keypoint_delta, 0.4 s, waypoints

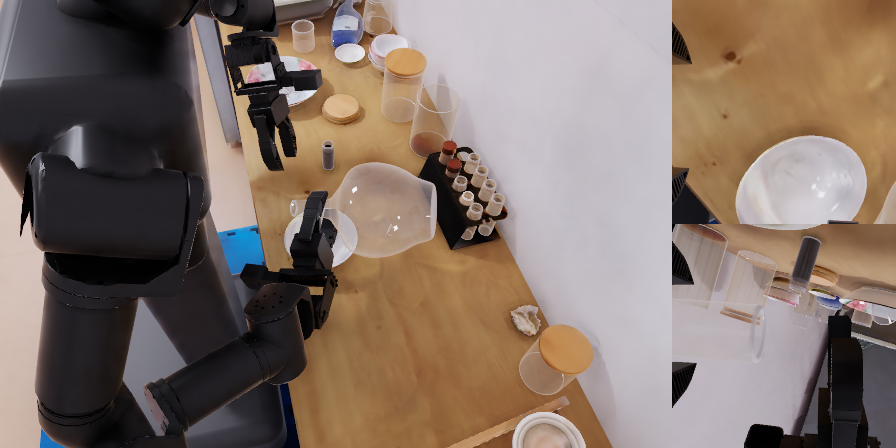R -19 785 601, 20 1 98, -29 -95 7, 53. L -111 819 737, 21 89 -40, -29 -34 -90, 68. Camera 935, 0 82 58, 100 0 0

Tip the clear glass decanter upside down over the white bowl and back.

R500500502508446499499549500 L500500500500502504498499496
